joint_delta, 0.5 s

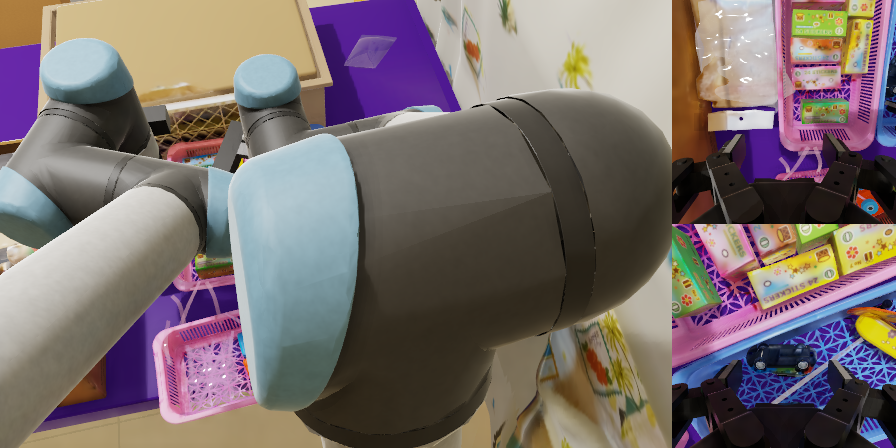R joints -170 -67 113 -136 -90 -62, 508 27 36, 1 0 -100, 95 -31 1, 77. L joints -199 -91 125 -124 -90 -23, 440 191 129, 0 0 -100, 7 -100 0, 69. Camera -2 -3 806, 54 -5 -84, -10 -99 0

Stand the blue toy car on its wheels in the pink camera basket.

R500507506489500500501 L500500500500500500501
